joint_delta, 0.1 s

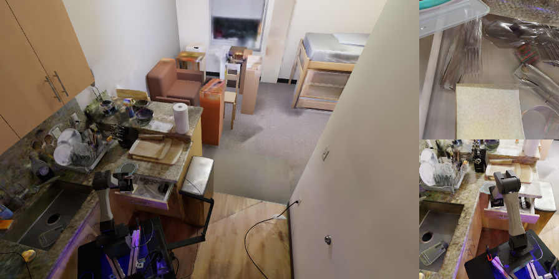R joints -11 135 65 12 18 8, 420 -134 -41, 44 -41 -80, -47 -86 19, 56. Camera -786 -352 1499, 67 -29 -68, -40 -92 0

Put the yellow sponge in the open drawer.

R490548522610498481489
